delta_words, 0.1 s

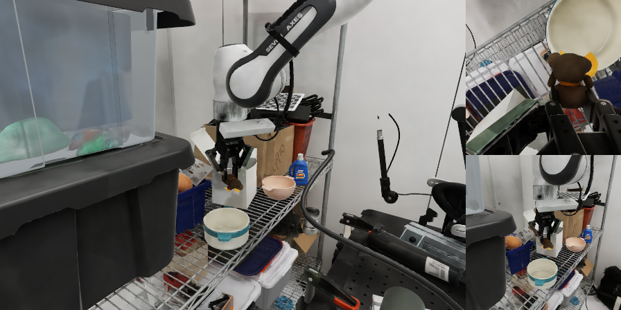R -9 299 729, -1 100 3, -90 1 -44, 28. Camera 453, 0 30 95, 100 0 0

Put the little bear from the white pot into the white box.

R right 19 up 57 away 49 tipnear 1 ccw 6 tipright 1 close 27
